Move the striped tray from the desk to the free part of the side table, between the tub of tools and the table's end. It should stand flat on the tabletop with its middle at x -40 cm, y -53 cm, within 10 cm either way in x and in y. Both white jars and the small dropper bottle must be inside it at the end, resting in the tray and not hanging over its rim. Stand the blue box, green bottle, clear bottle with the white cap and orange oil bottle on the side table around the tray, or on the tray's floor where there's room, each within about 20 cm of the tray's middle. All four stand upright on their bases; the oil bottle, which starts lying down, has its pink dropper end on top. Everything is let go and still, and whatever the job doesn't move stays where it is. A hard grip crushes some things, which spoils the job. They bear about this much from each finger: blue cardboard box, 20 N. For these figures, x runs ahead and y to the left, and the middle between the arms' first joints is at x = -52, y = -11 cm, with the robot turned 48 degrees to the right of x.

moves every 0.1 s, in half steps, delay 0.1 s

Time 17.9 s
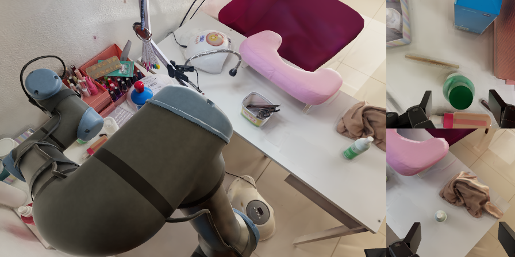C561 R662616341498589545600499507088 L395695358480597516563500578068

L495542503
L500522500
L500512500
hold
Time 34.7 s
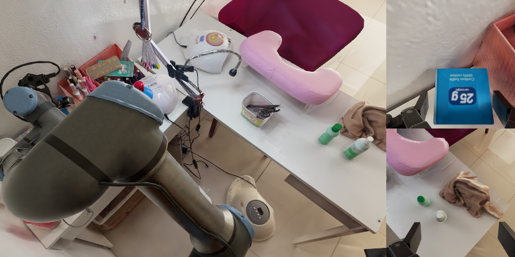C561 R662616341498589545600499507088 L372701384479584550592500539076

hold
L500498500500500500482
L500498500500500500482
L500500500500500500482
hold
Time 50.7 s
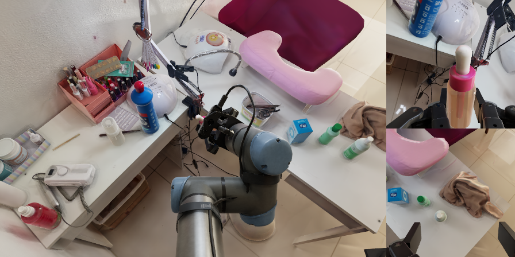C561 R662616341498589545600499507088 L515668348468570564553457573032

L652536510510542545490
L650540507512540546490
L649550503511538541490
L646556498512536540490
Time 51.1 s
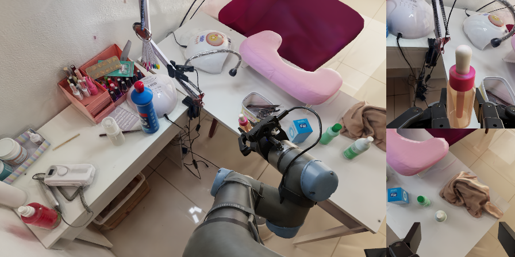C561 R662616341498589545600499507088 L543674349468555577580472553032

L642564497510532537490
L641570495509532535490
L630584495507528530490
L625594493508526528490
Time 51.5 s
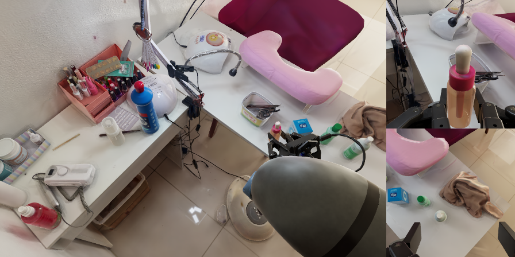C561 R662616341498589545600499507088 L568686349474544586594489534032

L602610494506518520490
L583618494503512513490
L546604498501506506490
L525584499
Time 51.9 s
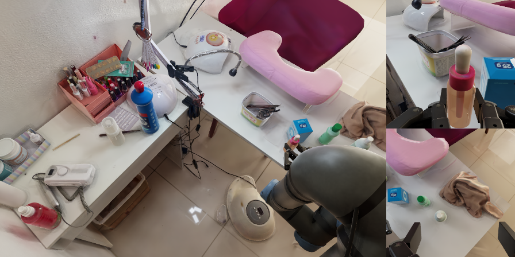C561 R662616341498589545600499507088 L586705348479538590597499523032

L504554499
L502540498
L500518498
L500508500
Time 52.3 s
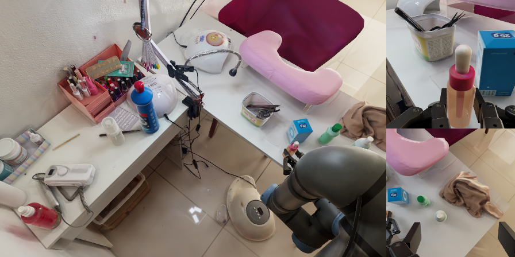C561 R662616341498589545600499507088 L588715348479538590598501522032

hold
hold
L500500500500500500519
L500500500500500500519
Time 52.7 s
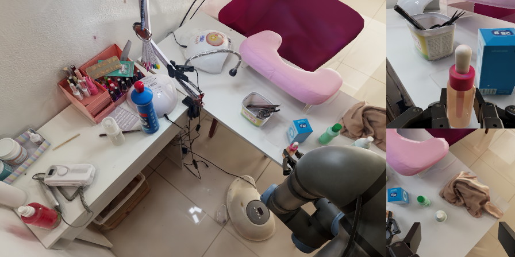C561 R662616341498589545600499507088 L588715348480538590598500522032

L504494484500500500519
L507488469500500500514
L512474439
L511464423
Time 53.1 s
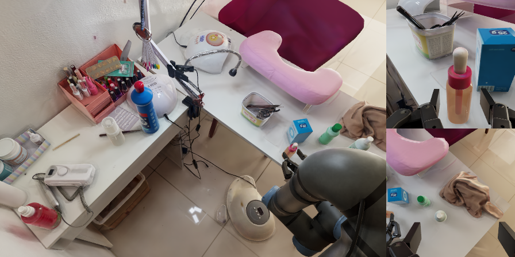C561 R662616341498589545600499507088 L588714344479537590598500522050

L493448423500494498500
L471442438499490494500
L428428465498482489500
L402422480499478487500
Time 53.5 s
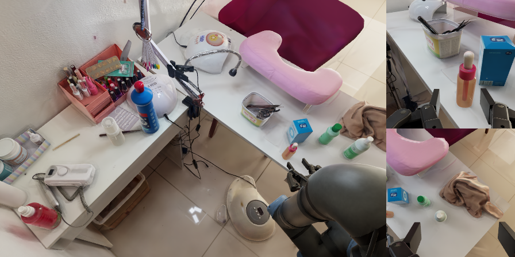C561 R662616341498589545600499507088 L586705332477538589597498526050

L374418502497470485500
L370424514497468485500
L363430526496464483500
L362436528498464481500
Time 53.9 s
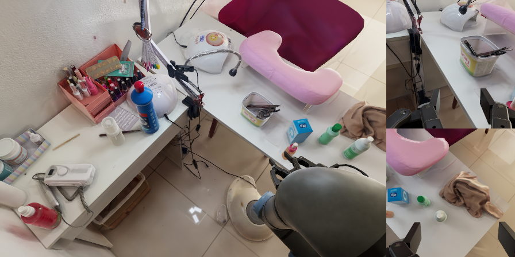C561 R662616341498589545600499507088 L565691332465542584590490543050

L360444530497460479500
L358450531497458479500
L354456528497456477500
L353462526497454477500
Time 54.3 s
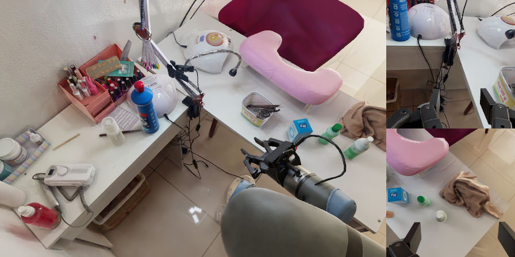C561 R662616341498589545600499507088 L539681338451549572574480564050

L349476517497452475500
L347486515496452474500
L345498504497452475500
L345506496496450474500
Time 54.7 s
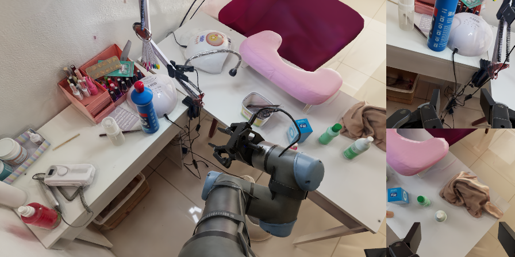C561 R662616341498589545600499507088 L512677341440559555549472583050

L348514484496448474500
L349516478496448472500
L350516474496450472500
L350514472498450473500
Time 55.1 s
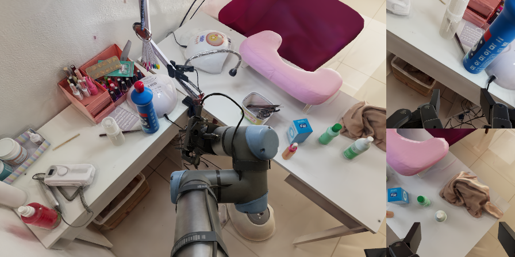C561 R662616341498589545600499507088 L485679339437570533515469594050

L348512472496448474500
L350510474497448475500
L349508480496450474500
L350512484497452475500
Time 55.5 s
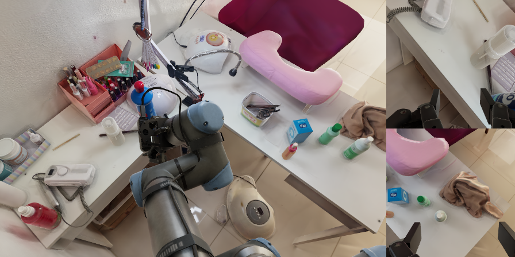C561 R662616341498589545600499507088 L457681334442581512480472594050

L350514493496452474500
L349514497497452475500
L352514503497454475500
L351516507497456477500
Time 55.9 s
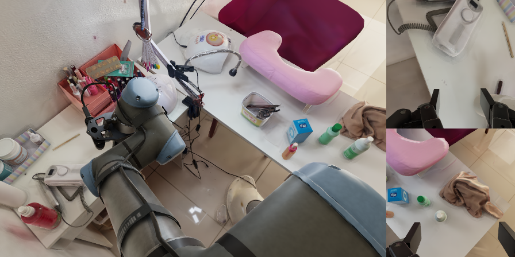C561 R662616341498589545600499507088 L430683333454589494449479583050

L353518514497460479500
L352518518497462479500
L353518524496464481500
L352520528496464481500
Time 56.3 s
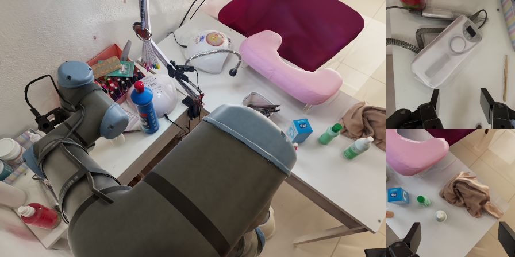C561 R662616341498589545600499507088 L403686336470594483427489568050

L356522531498468483500
L355522533499472485500
L367520534498480489500
L378520532498486491500
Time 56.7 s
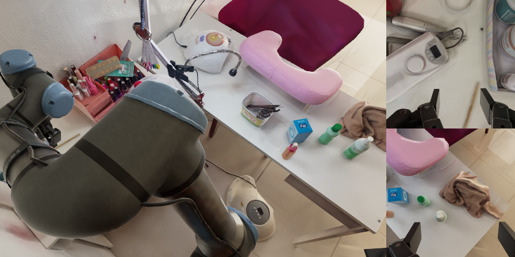C561 R662616341498589545600499507088 L377689342483596477415497553050

L411516523499492496500
L435512516
L472506508
L487502503
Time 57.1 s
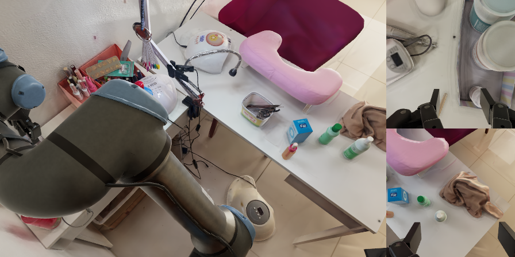C561 R662616341498589545600499507088 L361692346486596476412500548050

hold
hold
hold
L500512492500500500467
L497524487500500500467
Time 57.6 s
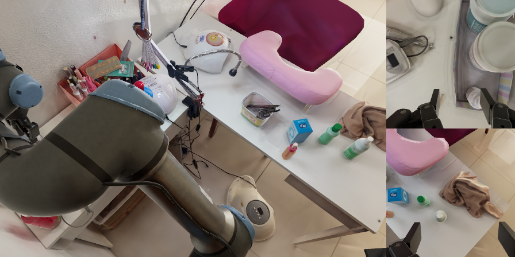C561 R662616341498589545600499507088 L360692346486596476412500548050

L493554476500498500467
L492572472500496500482
L491588469
L490588473
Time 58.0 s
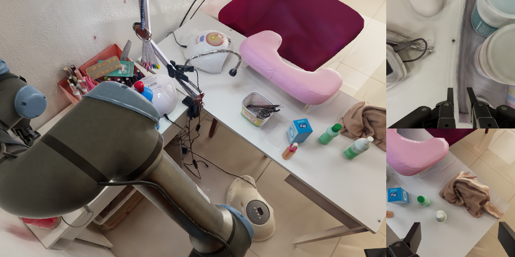C561 R662616341498589545600499507088 L359701342487596476412500547017

L490570479
L495552485
L497526493
L501514496
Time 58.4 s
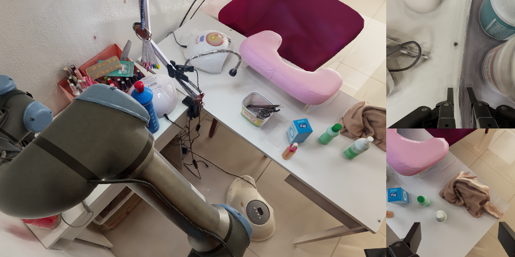C561 R662616341498589545600499507088 L358713339487596476412500547017

hold
hold
hold
hold
L500500500500500500483
